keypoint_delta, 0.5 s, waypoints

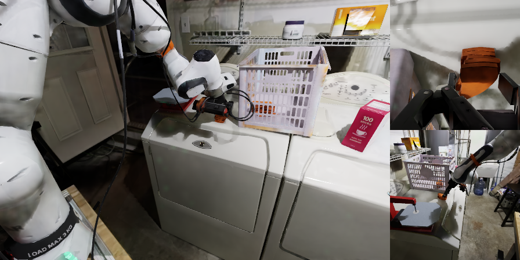R 107 409 809, 25 85 46, -88 0 48, 58. Camera 449, -2 52 85, 100 4 0

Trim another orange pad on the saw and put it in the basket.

R499499499454500523544501475
